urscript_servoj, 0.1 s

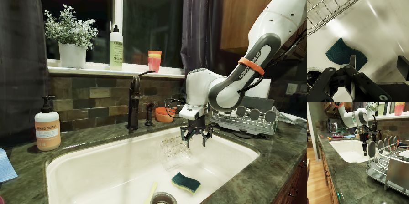R joints -10 25 20 -126 -38 146 -109, 543 73 -37, 6 -20 -98, -53 -83 14, 70. Camera 129 602 280, 82 -55 -19, -54 -84 7
servoj([-0.1741, 0.4312, 0.3472, -2.1992, -0.6583, 2.5413, -1.8948])
rq_move(54)

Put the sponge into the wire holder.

servoj([-0.0408, 0.4459, 0.2499, -2.3090, -1.0571, 2.7087, -1.7935])
rq_move(52)
